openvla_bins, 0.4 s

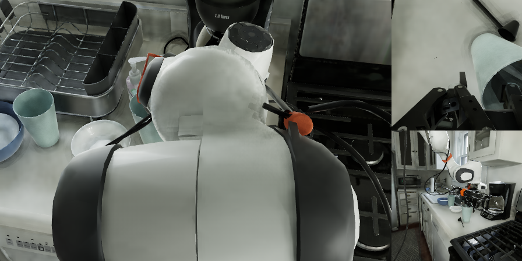R 37 28 1013, -13 48 87, -98 8 -19, 37. Camera 906, -2 -64 -77

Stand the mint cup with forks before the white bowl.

128 128 128 127 128 128 0
